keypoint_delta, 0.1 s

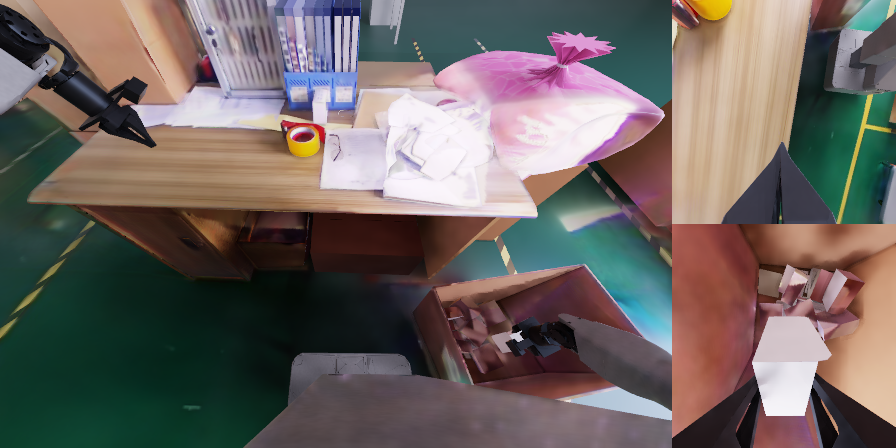R 656 861 65, 9 100 -2, -35 5 94, 48. L -440 319 431, 34 94 3, 11 0 -99, 0. Base. Camera 1325, 0 84 54, 100 0 0

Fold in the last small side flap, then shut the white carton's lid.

R514548464518495506521498497 L500500500500500500500500500 B500500500
